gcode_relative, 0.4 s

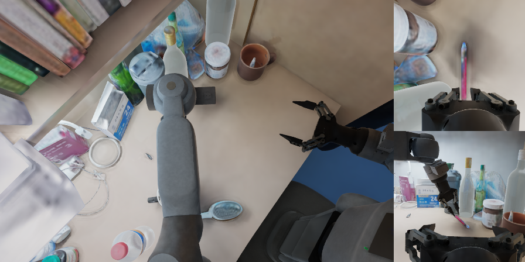R 306 -206 147, 96 16 -23, 16 -99 -1, 103. L 602 -138 30, 21 -35 -91, -55 73 -41, 21. Camera 367 127 800, 17 -24 -96, -82 -57 -1

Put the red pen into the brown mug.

T2 G91 G1 X3.8 Y-4.2 Z-10.8 A0.0 B0.0 C0.8 S19.6
